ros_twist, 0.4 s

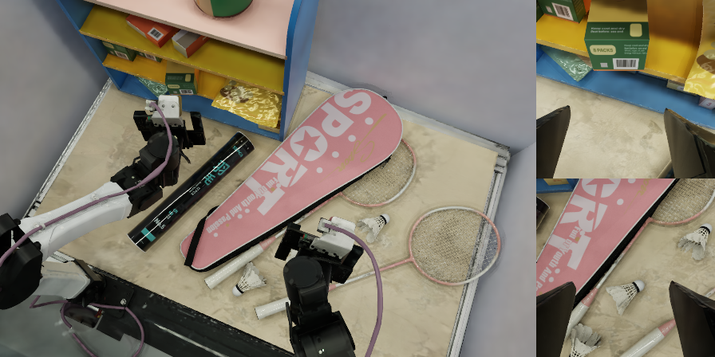R 285 -149 249, 86 11 -50, 8 -99 -8, 86. L 442 250 195, 90 37 -22, 38 -93 -1, 86. Camera 135 -106 1047, 27 11 -95, 39 -92 0

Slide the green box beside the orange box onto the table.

right_twist: {linear: {x: 0.000, y: 0.000, z: 0.000}, angular: {x: 0.00, y: 0.00, z: 0.00}}
right_gripper: {position: 0.086}
left_twist: {linear: {x: 0.090, y: 0.040, z: -0.022}, angular: {x: 0.04, y: -0.04, z: 0.06}}
left_gripper: {position: 0.086}
